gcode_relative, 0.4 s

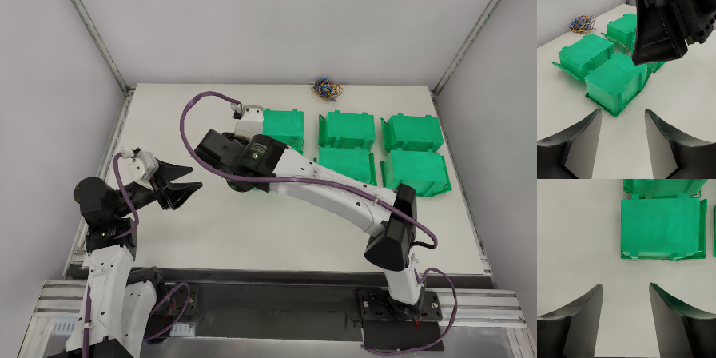R 281 82 224, 77 3 -64, -2 -100 -8, 51. L 238 204 233, 57 -82 0, -82 -57 2, 46. Camera -115 16 851, 49 2 -87, 2 -100 -1

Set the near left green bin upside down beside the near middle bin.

T1 G91 G1 X0.3 Y0.4 Z-0.5 A0.4 B0.1 C0.2 S52.5
T2 G91 G1 X0.0 Y0.0 Z0.0 A0.0 B0.0 C0.0 S45.6
